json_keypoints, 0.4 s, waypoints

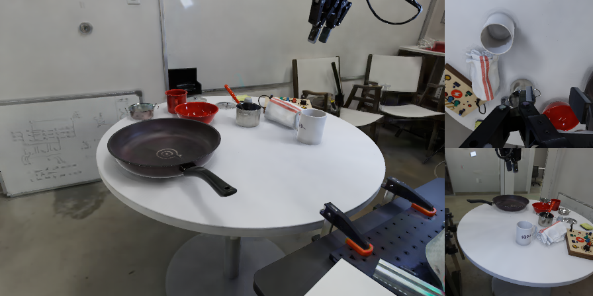R 493 -136 327, 26 6 -96, -13 99 2, 45. Camera -36 470 399, 76 -46 -46, -51 -86 2
{"arm": {"points": [462.6, -142.4, 442.8, 497.8, -167.7, 326.3, 489.2, -103.4, 327.8]}}

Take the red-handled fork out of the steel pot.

{"arm": {"points": [609.4, -146.2, 361.3, 665.4, -157.8, 250.9, 644.0, -96.7, 252.6]}}
